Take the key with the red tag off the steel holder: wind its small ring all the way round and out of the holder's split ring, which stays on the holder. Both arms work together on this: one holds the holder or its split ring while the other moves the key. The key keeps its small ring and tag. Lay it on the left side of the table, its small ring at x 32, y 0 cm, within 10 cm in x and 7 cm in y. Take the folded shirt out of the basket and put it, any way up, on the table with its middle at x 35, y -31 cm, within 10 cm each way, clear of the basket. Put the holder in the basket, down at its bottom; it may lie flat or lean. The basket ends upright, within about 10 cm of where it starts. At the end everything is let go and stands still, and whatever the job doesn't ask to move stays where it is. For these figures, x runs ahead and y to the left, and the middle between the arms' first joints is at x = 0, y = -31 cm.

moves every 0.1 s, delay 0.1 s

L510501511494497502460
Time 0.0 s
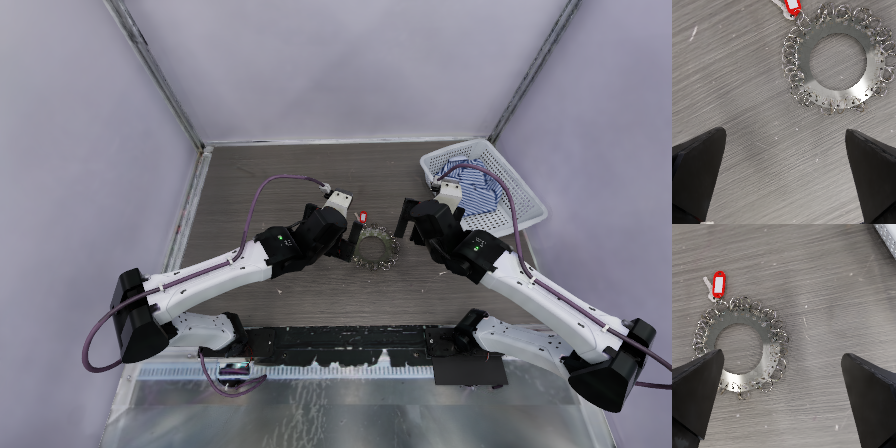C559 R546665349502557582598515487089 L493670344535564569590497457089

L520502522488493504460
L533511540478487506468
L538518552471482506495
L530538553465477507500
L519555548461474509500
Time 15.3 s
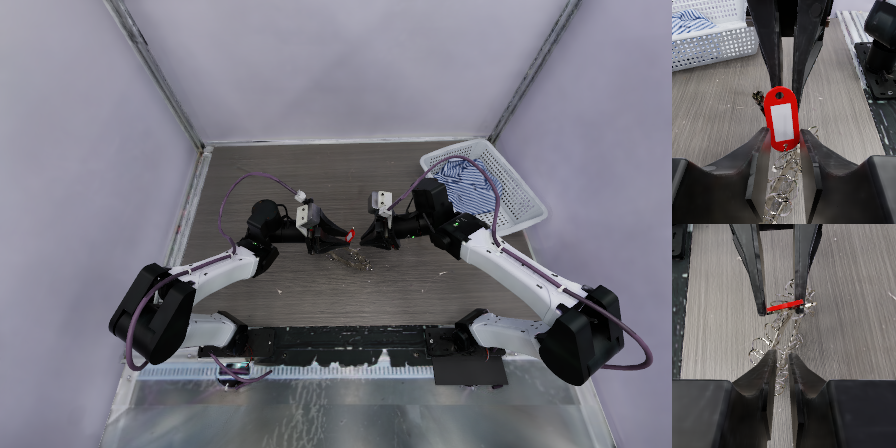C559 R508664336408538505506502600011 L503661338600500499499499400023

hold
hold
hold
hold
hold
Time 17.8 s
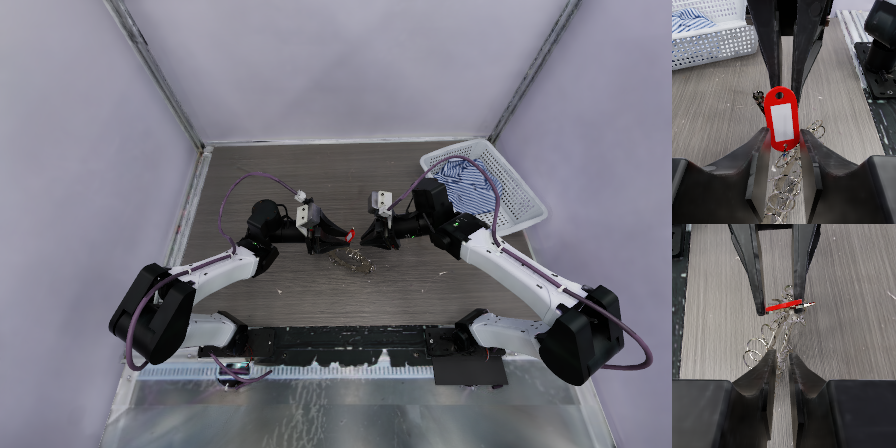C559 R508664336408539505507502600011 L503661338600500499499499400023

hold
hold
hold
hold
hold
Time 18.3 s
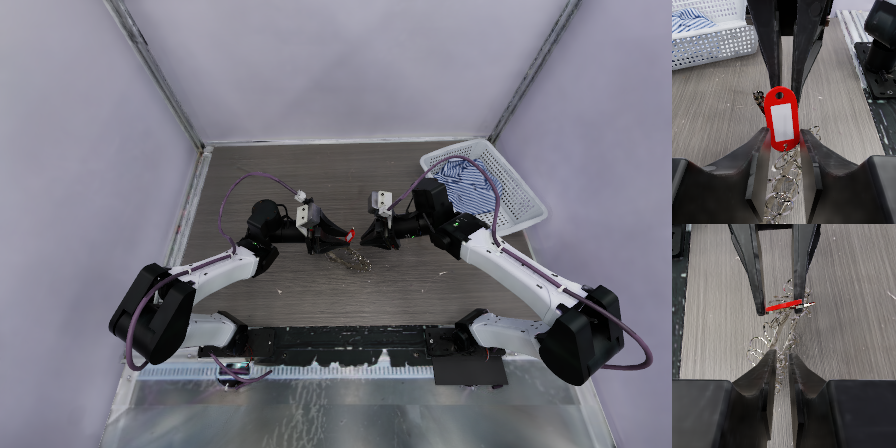C559 R508664336408539505507502600011 L503661338600500499499499400023

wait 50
R497500500
R494500500
R489501500
R485501501500502500500
R483501502
R485501503
R490501505499503500500
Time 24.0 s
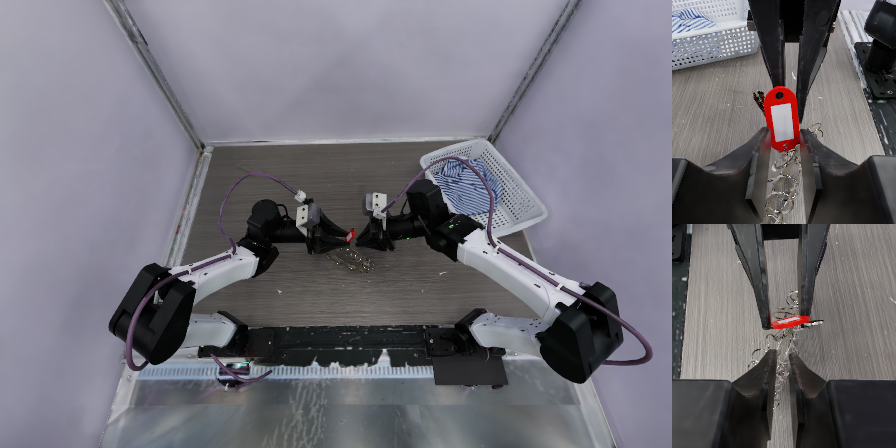C559 R505664335408539505506502600011 L503661338600500499499499400023

R493500505
R495499504
R496499503
R496500502
R496501501
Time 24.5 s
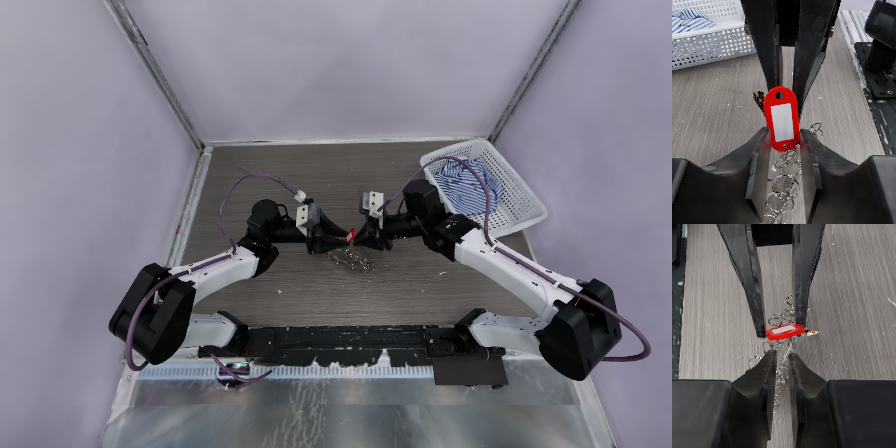C559 R504664336408539507508502600011 L503661338600500499499499400023

R497501501
R498500501
hold
hold
hold
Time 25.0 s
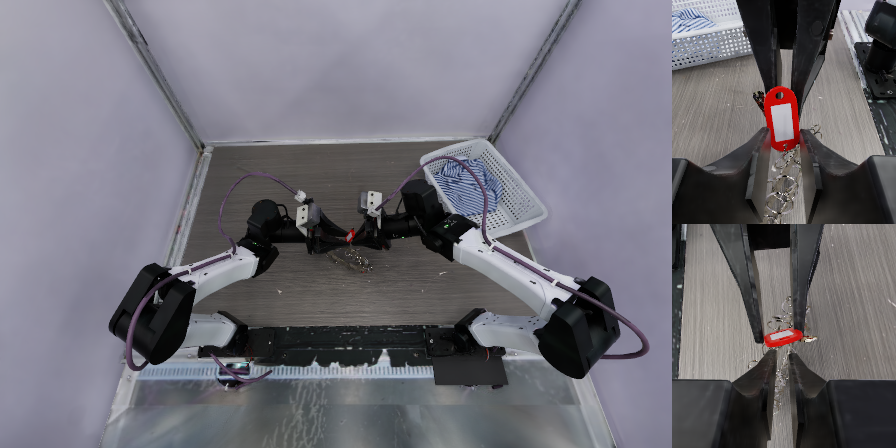C559 R503665336408539507509502600011 L503661338600500499499499400023

hold
hold
hold
hold
hold
hold
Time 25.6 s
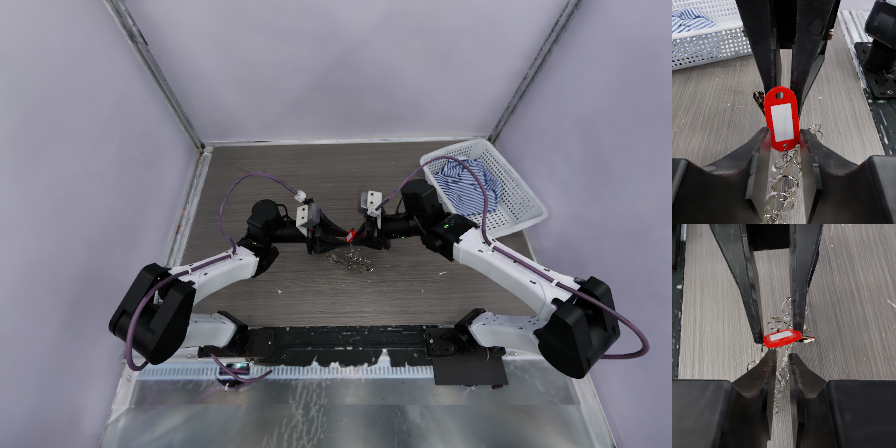C559 R503664336408539507509502600011 L503661338600500499499499400023

hold
hold
hold
hold
hold
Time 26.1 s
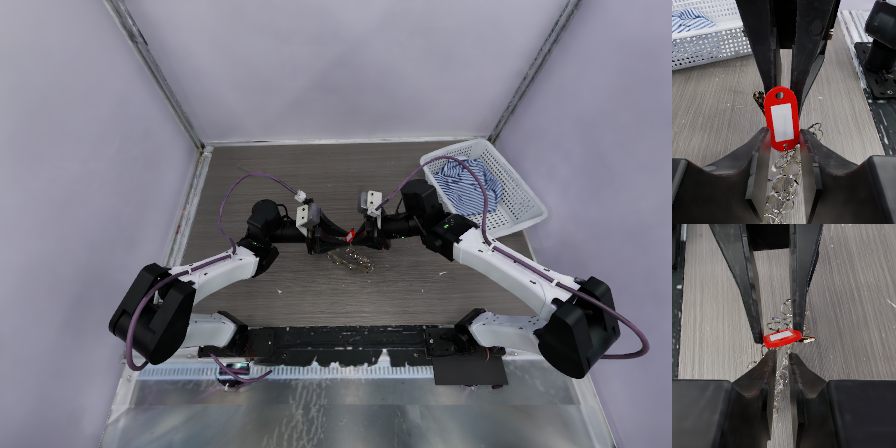C559 R503664336408539507509502600011 L503661338600500499499499400023

hold
hold
hold
hold
hold
hold
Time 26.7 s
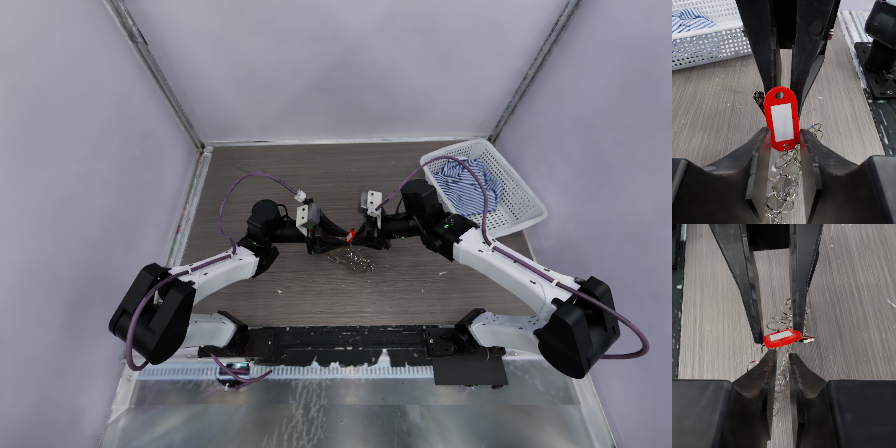C559 R503664336408539507509502600011 L503661338600500499499499400023

hold
hold
hold
hold
hold
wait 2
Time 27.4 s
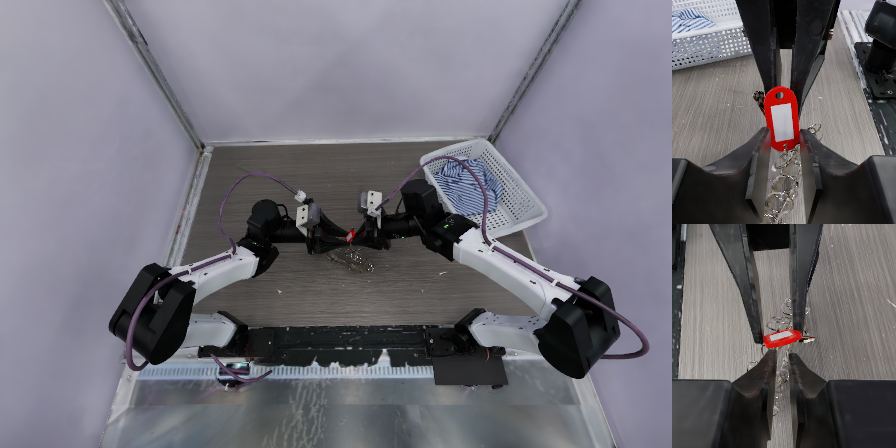C559 R503664336408539507509502600011 L503661338600500499499499400023

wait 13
R498498498
R497495497
R496496497
R497498499
hold
R500502502
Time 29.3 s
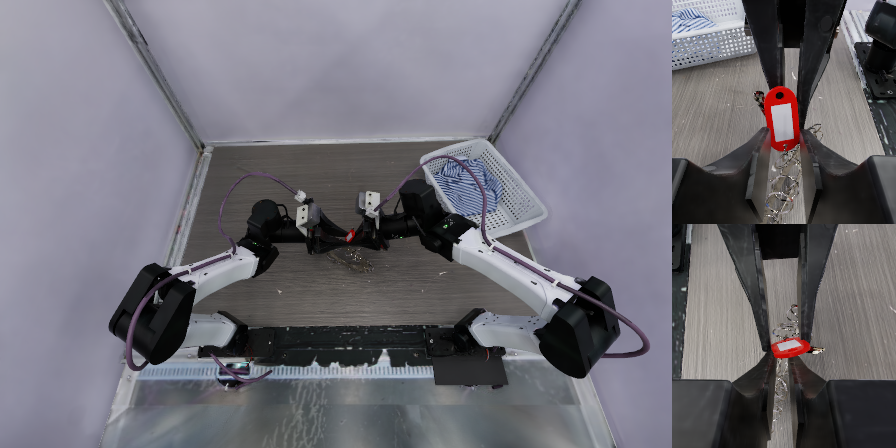C559 R501663335408538506507502600011 L503661338600500499499499400023

R500501502
R500501502
R500501502
hold
hold
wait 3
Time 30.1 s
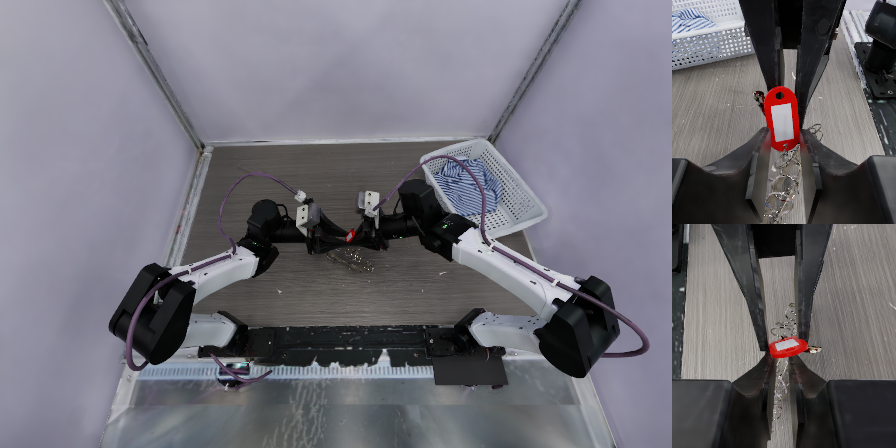C559 R501664335408539507509502600011 L503661338600500499499499400023

hold
hold
R499500500
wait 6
R500500500501500500489
R500500500501500500489
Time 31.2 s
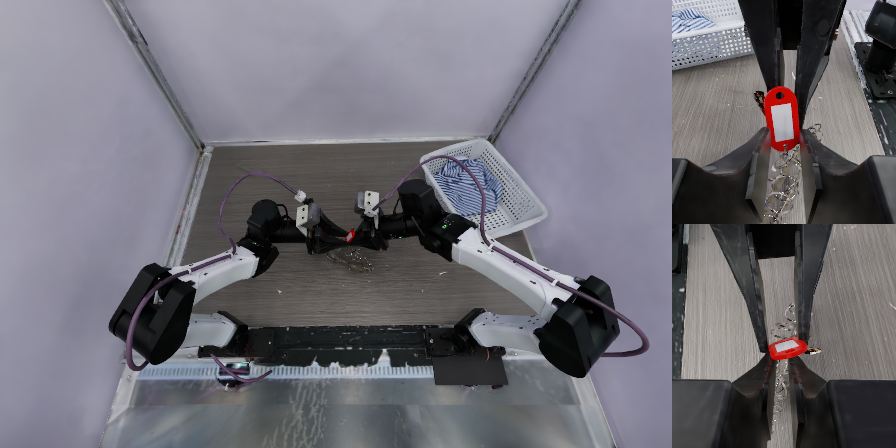C559 R501664335408539507509502600008 L503661338600500499499499400023

R500500500501500500495
hold
hold
hold
hold
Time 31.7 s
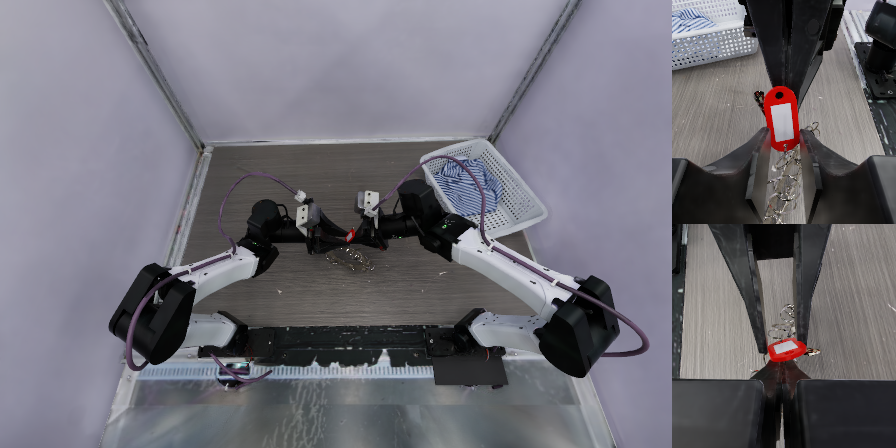C559 R501664336408539508509502600000 L503661338600500499499499400023

hold
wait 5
R500501499500500500514
R500501499500500500510
R500501499500500500508
R500500498
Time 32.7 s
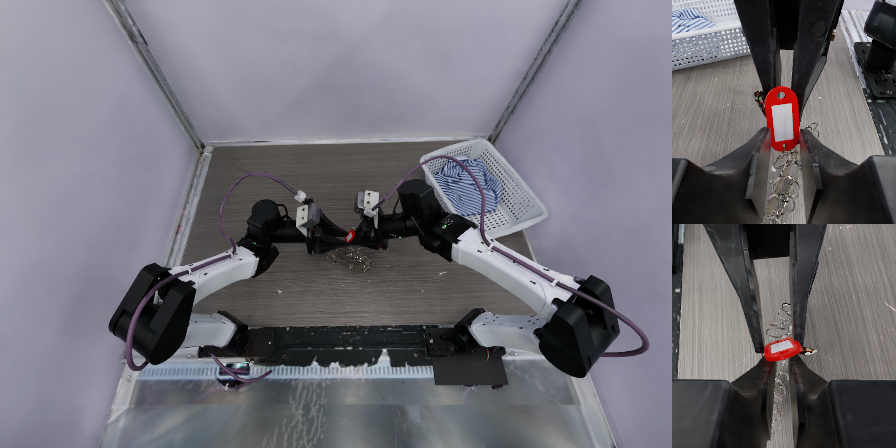C559 R501664336408539509510501599011 L503661338600500499499499400023

R500500498
hold
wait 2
R500501498
R500501497
R499502497
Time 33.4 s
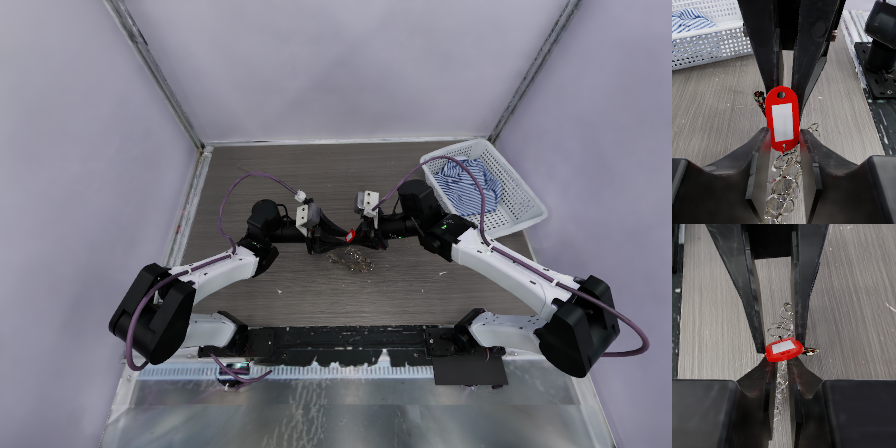C559 R501664336408539508510501600009 L503661338600500499499499400023

R498503497
R498502498
R499502499
hold
hold
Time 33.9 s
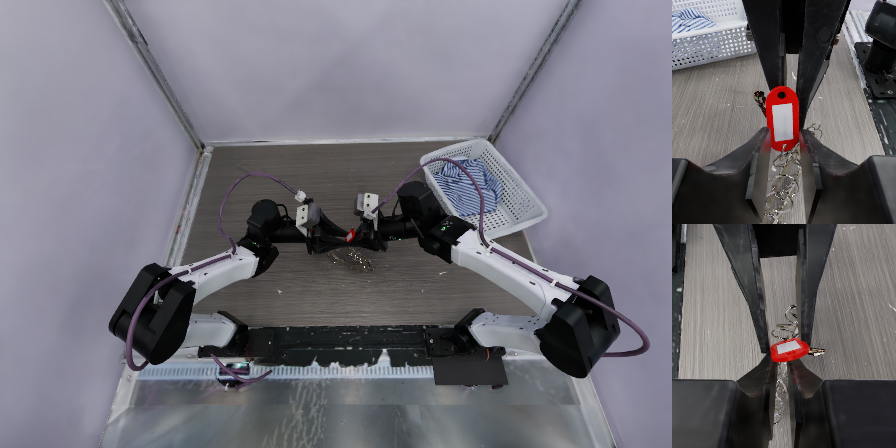C559 R501664335408539508509501600009 L503661338600500499499499400023

hold
hold
hold
hold
hold
hold
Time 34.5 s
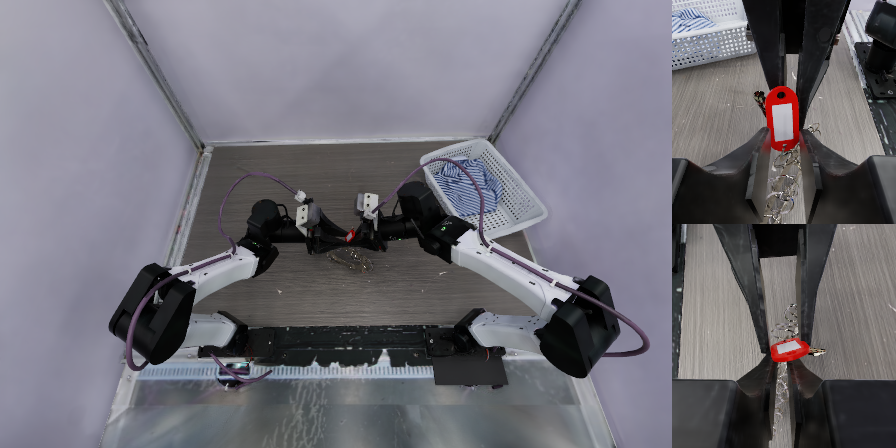C559 R501664335408539508509501600009 L503661338600500499499499400023

hold
hold
hold
hold
hold
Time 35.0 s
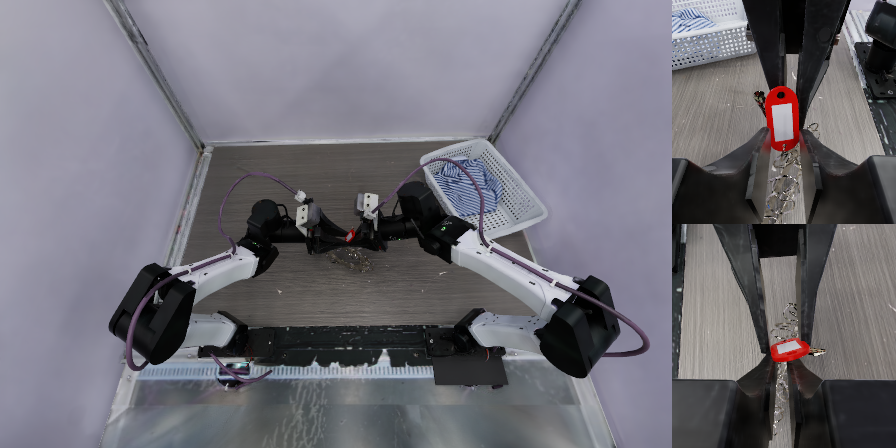C559 R501664335408539508509501600009 L503661338600500499499499400023

hold
hold
hold
hold
hold
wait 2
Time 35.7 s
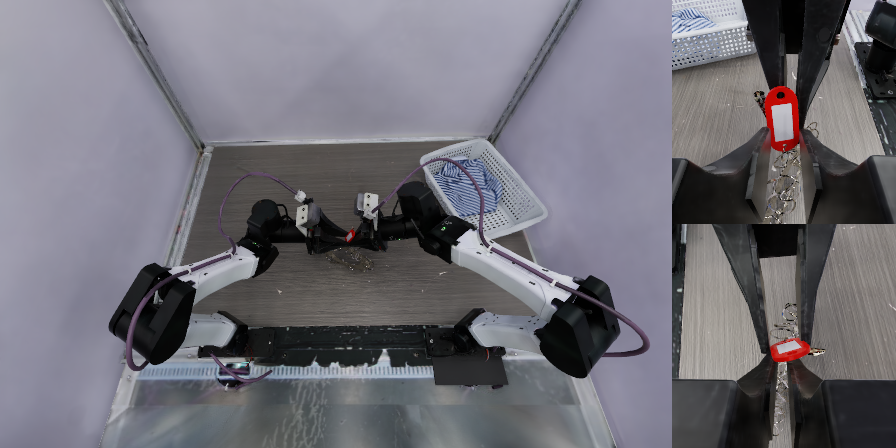C559 R501664335408539508509501600009 L503661338600500499499499400023

hold
hold
hold
hold
hold
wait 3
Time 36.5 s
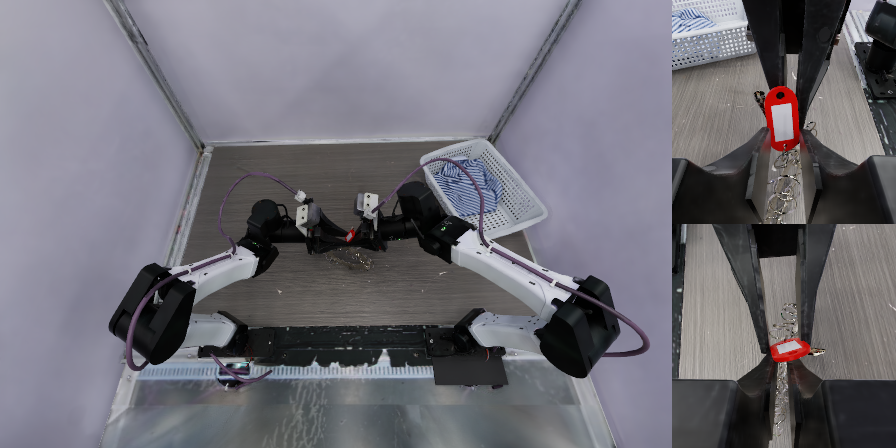C559 R501665335408539508509501600009 L503661338600500499499499400023

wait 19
R500500500499500500491
R500500500499500500491
hold
hold
hold
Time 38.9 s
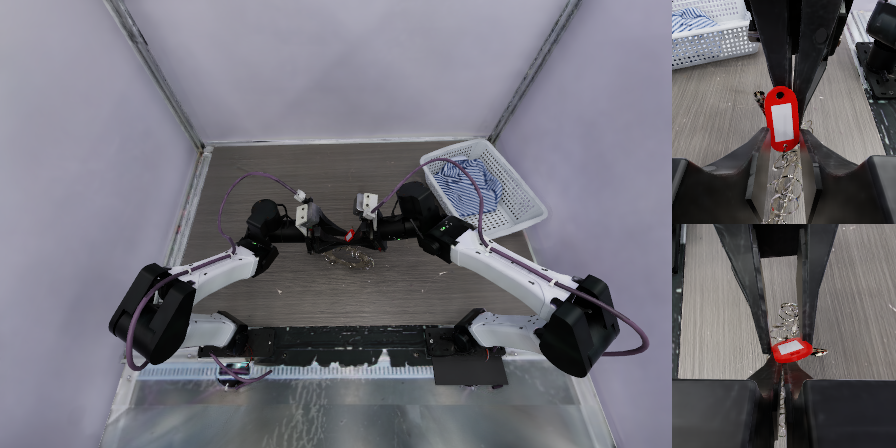C559 R500665335408539508509501600002 L503661338600500500500498400023

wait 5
L500500499500500500514
L500500499500500500512
L500500499500500500511
R500497502
R500495503503500501498 L500502499
R499494503503500502498 L500502498
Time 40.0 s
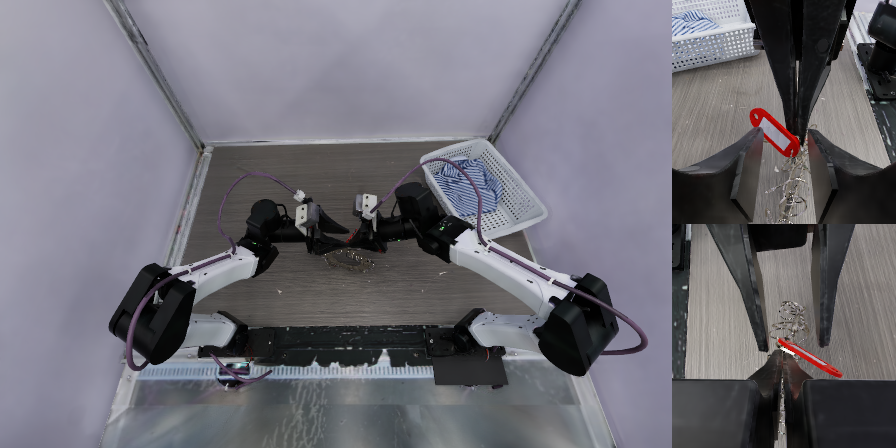C559 R501666334409540506509505600002 L503661338600499500500499400035

R499494503503500502498 L500502498
R499494502503500502498 L500502499
R499495502503500501498 L500502499
R499495502503500501498 L500501499
R499495502503500501498 L500502499
